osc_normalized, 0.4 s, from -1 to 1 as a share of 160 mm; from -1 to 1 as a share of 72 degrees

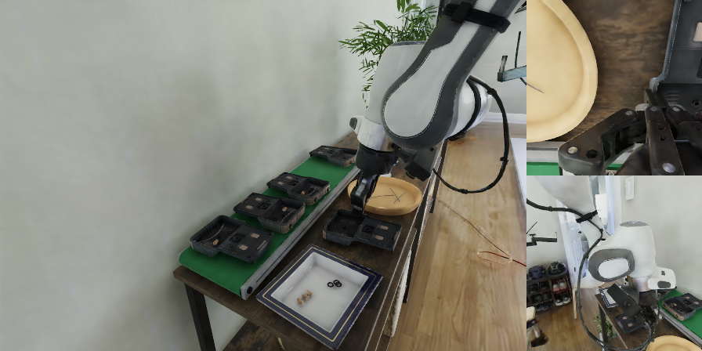R 542 -94 34, 19 0 -98, 0 100 0, 3. Camera 380 463 390, 55 -73 -42, -82 -57 -7

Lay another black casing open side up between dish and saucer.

[-0.001, 0.001, -0.019, 0.000, 0.000, 0.000, 1.00]
